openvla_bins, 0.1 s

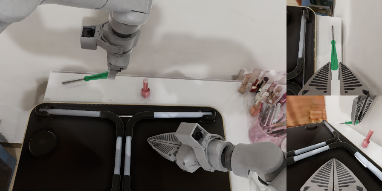R 26 130 886, -69 -3 72, 49 -75 44, 0. L -96 -68 944, -20 37 91, 7 -92 39, 23. Camera 856, 0 -50 -86

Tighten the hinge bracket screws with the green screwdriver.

128 128 128 128 128 128 0 130 130 132 128 129 128 0
